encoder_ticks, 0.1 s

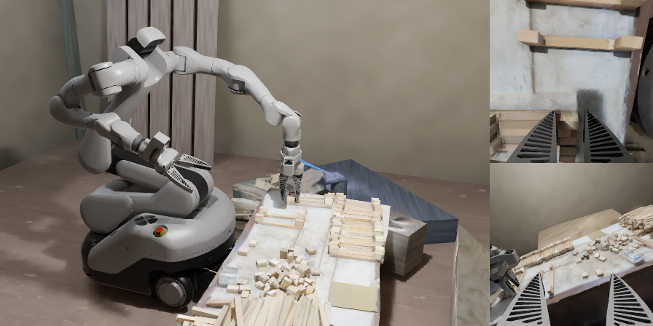R joints -123 15 14 -167 22 -31 10, 340 -268 224, 92 1 -40, -12 -94 -31, 119. L joints -33 4 114 -47 -29 48 -63, 581 91 35, -1 10 -100, -99 -13 0, 48. Camera 1011 -1675 849, -32 88 -34, 94 34 0
649,2214,2203,151,2301,1700,2164,119,1675,2090,3342,1518,1720,2593,1337,48

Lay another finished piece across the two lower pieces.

649,2214,2203,151,2301,1700,2164,119,1680,2078,3347,1540,1726,2582,1330,18
